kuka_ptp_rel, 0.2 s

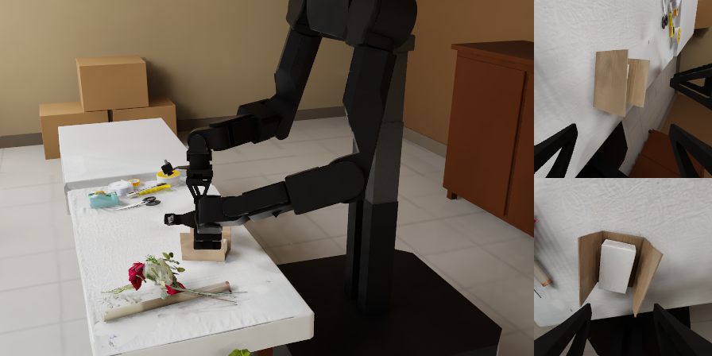R joints -13 15 35 -88 -30 -49 82, 467 -144 163, 3 12 -99, -28 -95 -13, 60. L joints 17 -11 -27 61 71 -13 -69, 490 26 153, -7 -81 -58, -15 -56 81, 88. Torso joints 120. Base. Camera 758 1401 795, -28 -90 -34, -95 30 0

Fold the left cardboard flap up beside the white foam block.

END
